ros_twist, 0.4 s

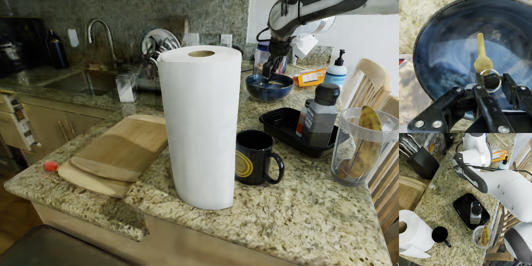R 807 -165 75, 27 -8 -96, -25 96 -15, 29. Camera 270 566 373, 68 -51 -53, -60 -80 -2

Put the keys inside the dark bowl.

twist: {linear: {x: 0.000, y: 0.001, z: 0.000}, angular: {x: -0.01, y: 0.01, z: 0.01}}
gripper: {position: 0.000}
